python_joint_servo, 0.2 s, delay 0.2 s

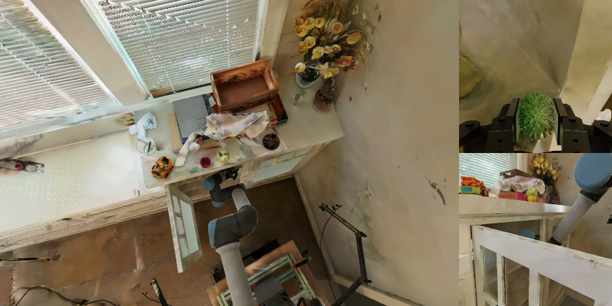R joints -193 12 47 -175 -134 55, 756 -209 24, 15 -75 -64, -98 -21 0, 26. Camera 423 4 1649, 26 -14 -96, -49 -87 -1
arm.servo_j([-3.361, 0.218, 0.816, -3.057, -2.343, 0.955])
arm.gripper.move(0.026)

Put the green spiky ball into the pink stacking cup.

arm.servo_j([-3.353, 0.197, 0.847, -3.061, -2.346, 0.965])
arm.gripper.move(0.000)
